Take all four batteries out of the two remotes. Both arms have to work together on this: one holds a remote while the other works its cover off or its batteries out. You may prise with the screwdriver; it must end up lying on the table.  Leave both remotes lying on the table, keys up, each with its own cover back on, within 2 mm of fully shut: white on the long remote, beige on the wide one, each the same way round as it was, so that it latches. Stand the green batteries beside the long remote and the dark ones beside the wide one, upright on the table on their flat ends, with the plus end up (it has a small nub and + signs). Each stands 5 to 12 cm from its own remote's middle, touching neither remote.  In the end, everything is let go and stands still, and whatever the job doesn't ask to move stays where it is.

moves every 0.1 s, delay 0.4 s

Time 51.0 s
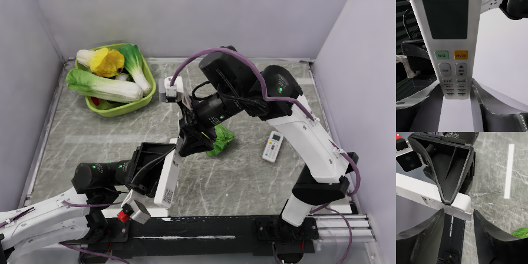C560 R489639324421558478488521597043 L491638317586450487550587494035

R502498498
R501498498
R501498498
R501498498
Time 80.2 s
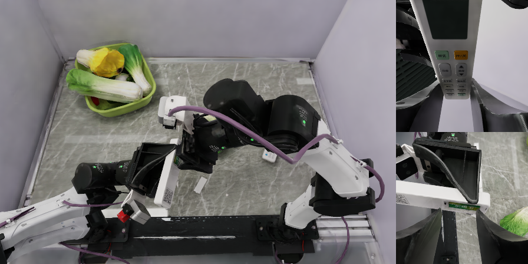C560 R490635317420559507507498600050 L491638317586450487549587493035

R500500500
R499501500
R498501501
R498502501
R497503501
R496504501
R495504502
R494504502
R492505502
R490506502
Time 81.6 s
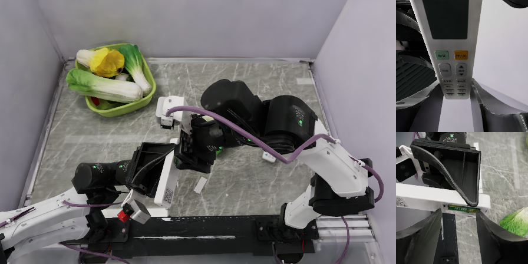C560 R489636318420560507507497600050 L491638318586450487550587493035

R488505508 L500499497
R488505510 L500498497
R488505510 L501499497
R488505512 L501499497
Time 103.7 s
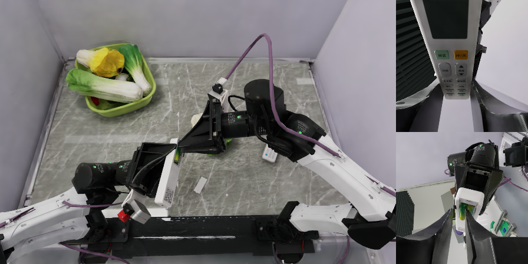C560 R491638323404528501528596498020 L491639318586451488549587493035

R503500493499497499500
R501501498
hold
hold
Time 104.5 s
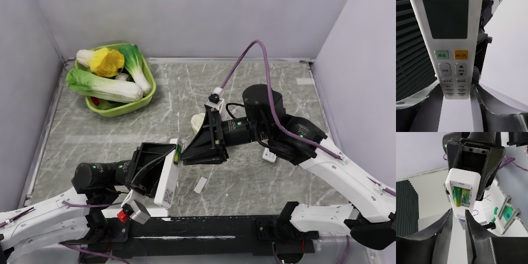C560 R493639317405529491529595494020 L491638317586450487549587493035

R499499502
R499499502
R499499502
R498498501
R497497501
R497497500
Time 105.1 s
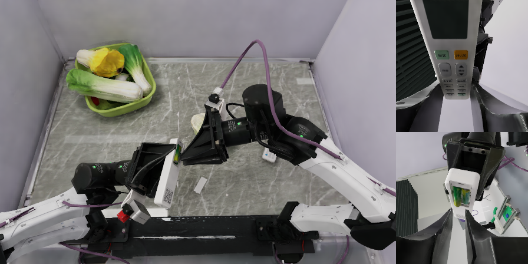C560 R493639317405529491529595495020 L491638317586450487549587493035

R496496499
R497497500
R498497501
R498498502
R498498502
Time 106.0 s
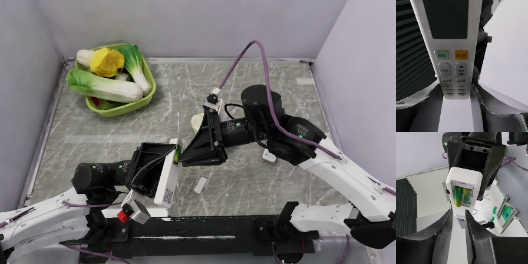C560 R492639316405529491529596496020 L491638317586450487549587493035

hold
hold
hold
R499500500
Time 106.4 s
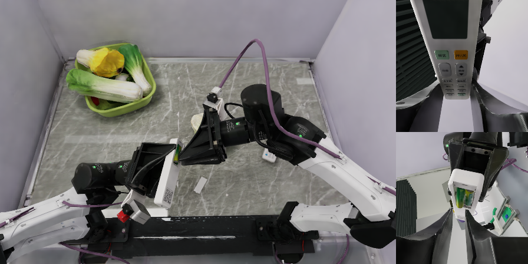C560 R492638316405529492529596496020 L491638317586450487549587493035

R497501500
R496502500
R495502500
R495502501
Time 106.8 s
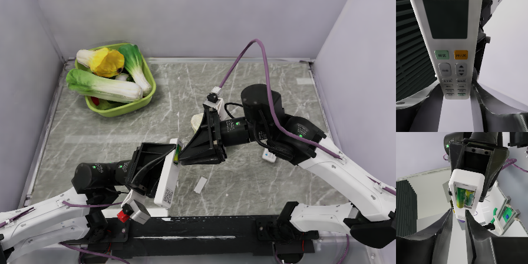C560 R492638316405529492529596496020 L491638317586450487549587493035

R494502502
R496502502
R497501502
R498501502
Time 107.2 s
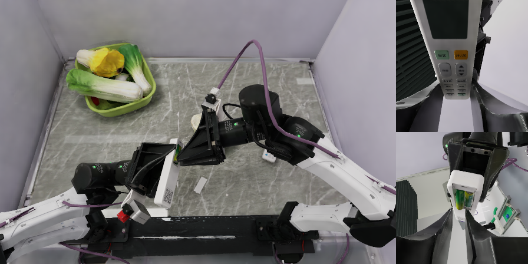C560 R491638316405529491530595495020 L491638317586450487549587493035

hold
hold
hold
hold
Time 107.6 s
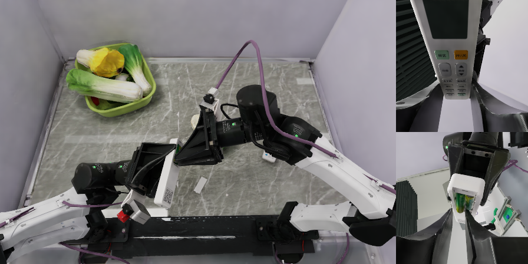C560 R490639316405529492529595495020 L491638317586450487549587493035

hold
R500502500
R500503500
R500503500
R500503500
R500503500
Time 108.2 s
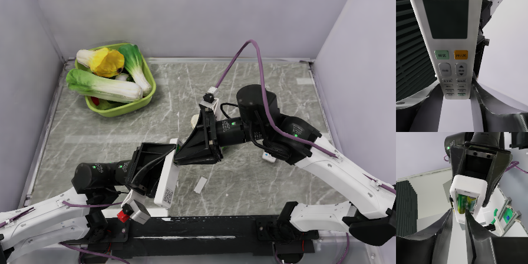C560 R490638316404528492529596496020 L491638317586450487549587493035

R502502500
R504501499
R505500499
R507499498
R507500498
R508501498
R506501499
R505502499
R504502500
R503503500
R502503500
R501504500
R501503500
R501504500
R501504499
R501504499
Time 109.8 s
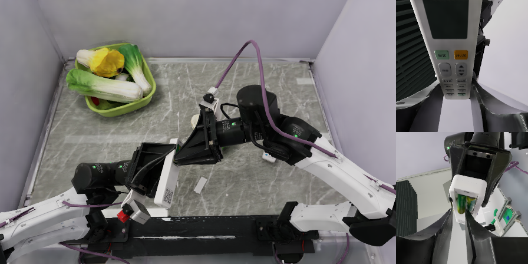C560 R490638316404528492528596496020 L491638317586450487549587493035

R502504499
R502504499
R502504499
R501504499
R501504500
R501503500
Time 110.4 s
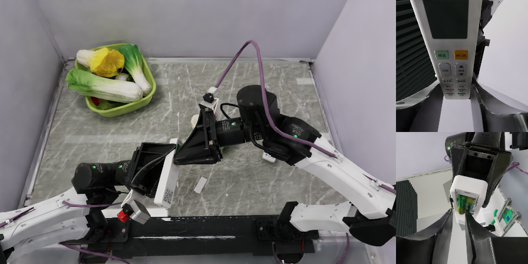C560 R489638316404527492528596496019 L491638317586450487549587493035

R501503500
R501503500
R501503500
R501503500
R501503500
R501502500
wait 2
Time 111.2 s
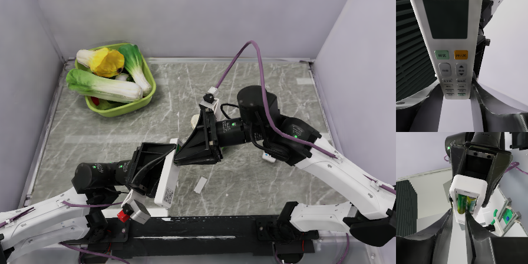C560 R490638316404527492528596496019 L491638317586450487549587493035

hold
hold
hold
R500501502
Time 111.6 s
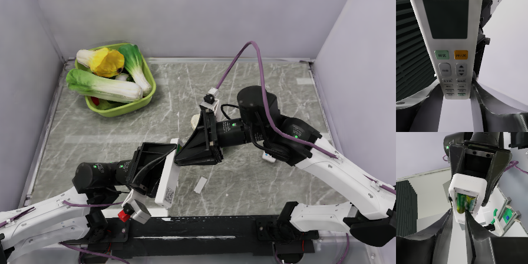C560 R490639316404528492529596496019 L491639318586451487549587493035

R500502504
R500502504
R499502502
R499502502
R499502502
R499502502
R499502502
R499501502
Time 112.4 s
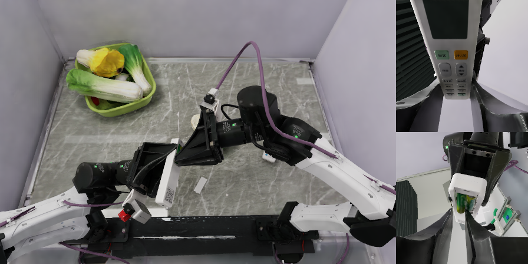C560 R490639316405528492529596495019 L491639318586451487549587492035

R499501501
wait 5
R499501502
R500502504
R500502503
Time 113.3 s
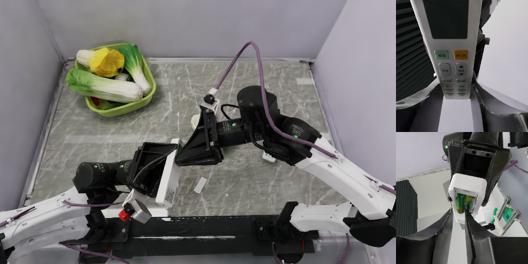C560 R490639316405528491529596495019 L491639318586451487548587492035

R500502503
R499501503
R499501503
R499501503
R499501503
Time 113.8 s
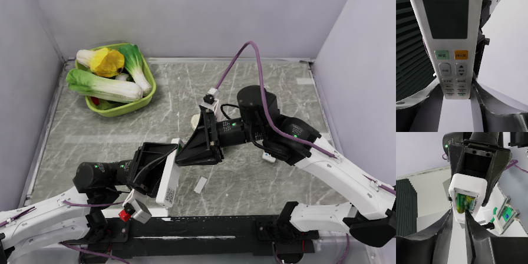C560 R490639316404528490528596496019 L491639318586451488548587492035

R499501503
R499501503 L499498500
R499501503
R499501503
R499501503 L499498499
R499500503 L500498499
R499500502 L500498499
R499500502 L499498498
L499499499
hold
L499498499
L500498499
L500499499
L499498499
R501499502
R503499501
R504498501
R505498502
R505499503
R505500502
R504500500
R503500498
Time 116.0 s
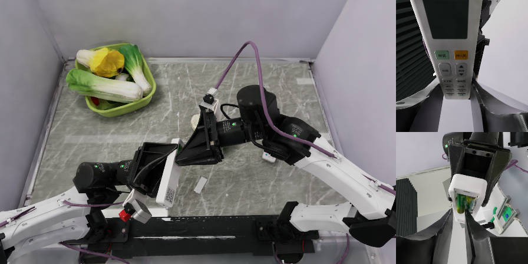C560 R490640317404528490528596496019 L491639318586451488548587492035

R503499497
R503499496
R503499496
R503499496
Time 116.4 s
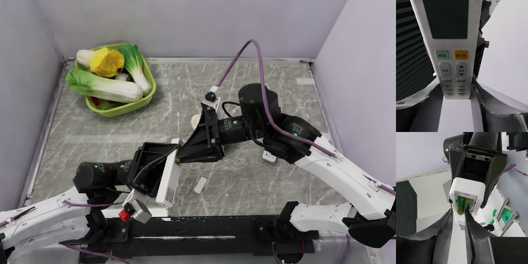C560 R491640318404528492528596496019 L491639318586451488548587492035

R503499497
R503499497
R502499497
R501497496
R501496496
R501496496
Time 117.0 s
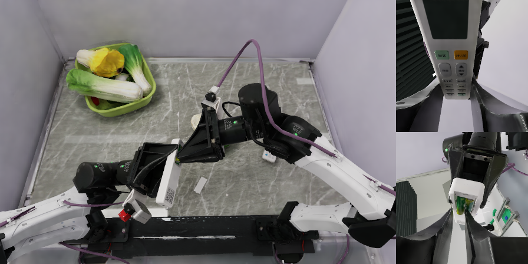C560 R491640318405529492530595495019 L491639318586451487549587492035

R501497496
R502496496
R502495495
R502494495
R503493494
R502493493
R502492492
R501492492
R501491491
R501491491
R501491492
R501492493
R501492493 L501502501
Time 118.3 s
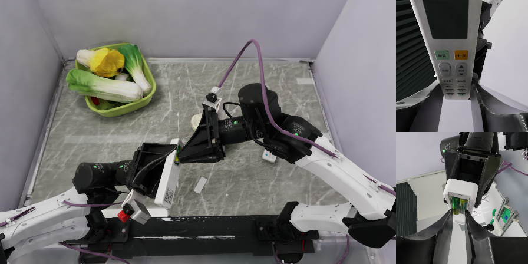C560 R491641318405530492530595495019 L491639317586451487549587492035

R501492493 L501502501
R501493495 L501502502
R501493497 L501502503
R501494499 L501503502
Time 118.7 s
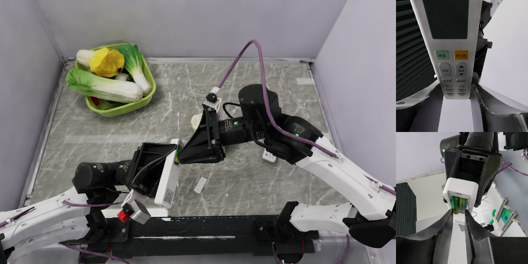C560 R491640318405530493530595496019 L491638317586451486549587493035

R500495500 L501504501
R500496500 L501504502
R500496500 L501504502
R499497500 L501504502
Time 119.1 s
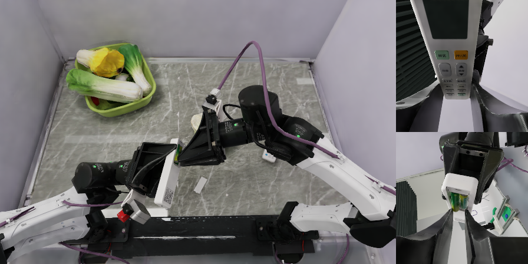C560 R491640316405530492531595495019 L491638317586450486549587493035

R499497501 L501504501
R499498501 L501504501
R499498501 L501504501
L502504501
L501504501
L502504500
L501503500
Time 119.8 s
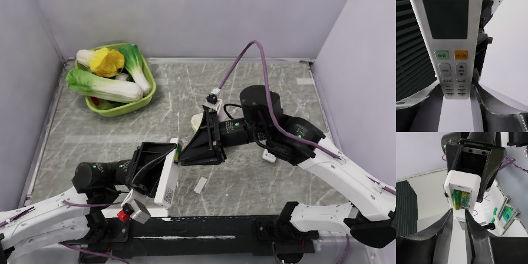C560 R492639316405529492530595495019 L491638317586450487549587493035

L501504501
R499502501 L501504501
R497503501 L501504501
R496503501 L501503500
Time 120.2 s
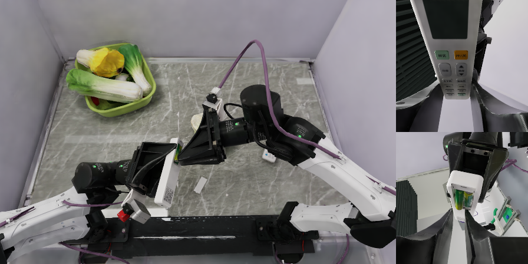C560 R491638316404528492529596496019 L491638317586450487549587493035

R495504502 L501502501
R494506501
R493507502
R493508503
R493510504
R493511504
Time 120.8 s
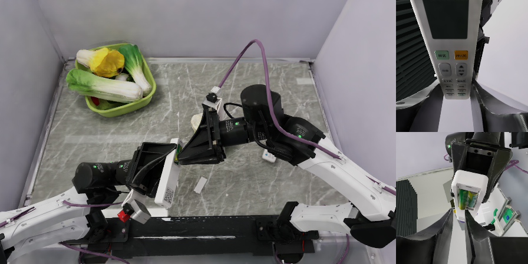C560 R491638316404527492528596496019 L491638318586450487549587493035

R493511504
R493511504498500498481
R493511504498500498481
R493511504498500498488 L501502499
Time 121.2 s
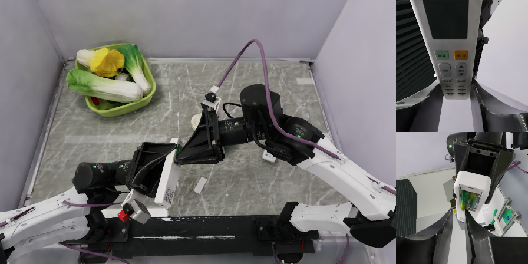C560 R491637316404527492527596497019 L491638318586450487549587493035

R494511503498500498500 L501502499
R495512503497500497500 L501501498
R496512502497500497500
R497511501498500497500
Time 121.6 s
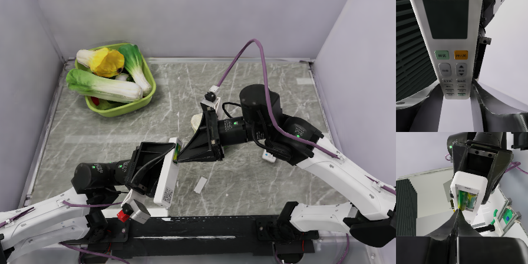C560 R490637317404526492526596497000 L490638318585449488550586493035

R499509500498500497500 L499498499
R499509500 L499497498
R499508500 L499497498
R499508501 L499497498
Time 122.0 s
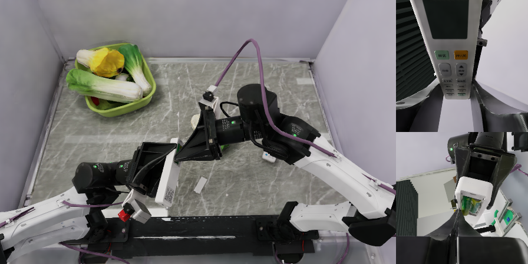C560 R489638317404526492526596496000 L491639318586451488549587492035

R499507501 L499497499
R499507501 L499497499
R499507501 L498497499
R499507501 L499497500
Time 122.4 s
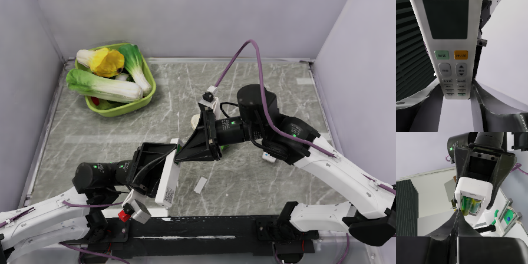C560 R489638317404526492526596496000 L491639318586451488549587492035

R499507501 L499497500
R499507502 L499498500
R499507502 L498496499
R499507502 L498496499
R499507502 L499497499
R500505501 L499497500
R501503500 L499498500
R502502500 L499497500
R504500499 L499497499
R505500499 L499497500
R507499498 L499497500
R508498498 L499498500
R509497497 L499498500
R509497497500501499519 L499498501
R509497498500501499519 L499498502
R509498497500501500518 L499498501
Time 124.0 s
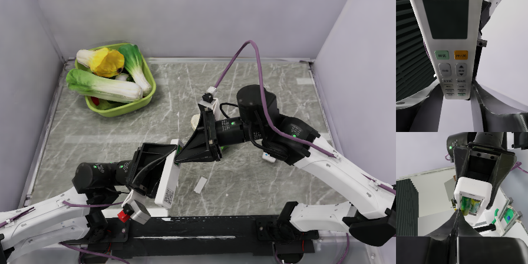C560 R489638317404526491527596496000 L491639317586451487548587492035

R509502497 L497495501
R509502497 L497495500
R509502497 L496495500
R508502497 L497495500
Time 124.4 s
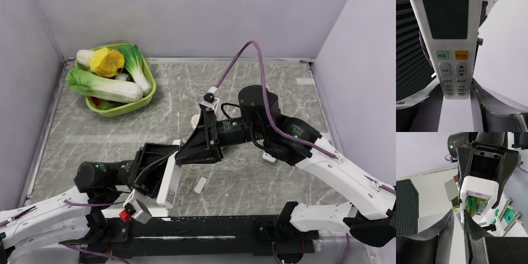C560 R490638316404526492527596496017 L492640318587453486547588492035

R508502497 L497495500
R508502497 L496495500
R508502497 L497495501
R507503498 L497496501
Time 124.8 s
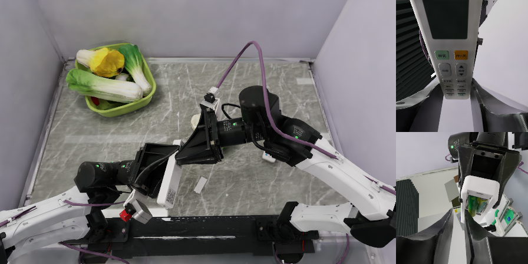C560 R490638316404526492526596496018 L492640318587453486547588492035

R504504499 L498497501
R500502501
R498491503503500504500 L507509501498502505490
R497486503505500506500 L510514502497502507490
R497485503505500506500 L510514502497502507490
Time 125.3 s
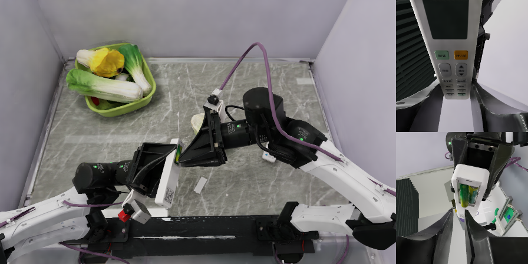C560 R492639315405528491529596494018 L490638317585449487550586493035

R497485502504500506500 L509513501498502506490
R498486502504500505500 L507510501499502505490
R499488501503500505500 L504507499500502504490
R500490500502500503500 L503505498
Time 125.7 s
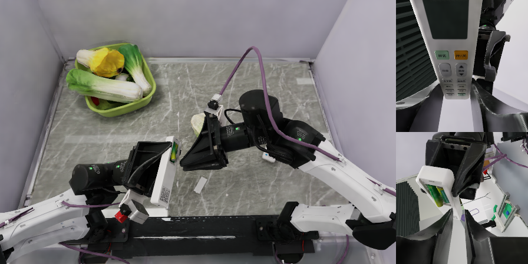C560 R493642315406532491533594492019 L489636317584447488553585495035

R500494500 L501502498
R501497499
hold
R500502499
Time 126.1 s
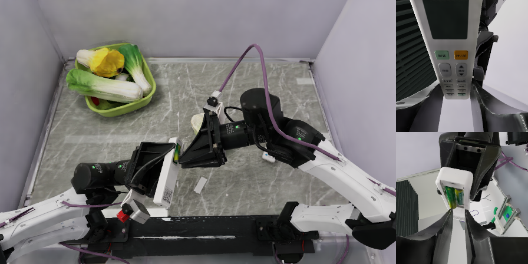C560 R492639316404528492529596495019 L491638317586450487549587493035

R500502499
R500502499
R500502499
R500502499
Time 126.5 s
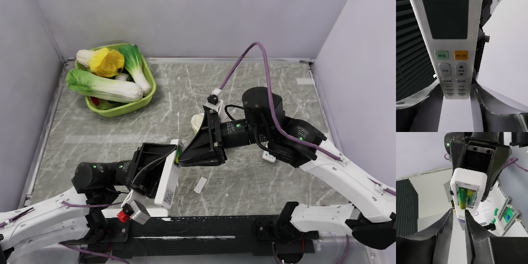C560 R492638315404527492528596495019 L491639317586451486548587492035

R500502499
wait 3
R501503501
R502505501
R500505502
R499506502
R498507502
R496508503
R496508503
R497508503
R497507502
R498506502
R498506502
R498506502
R498506502
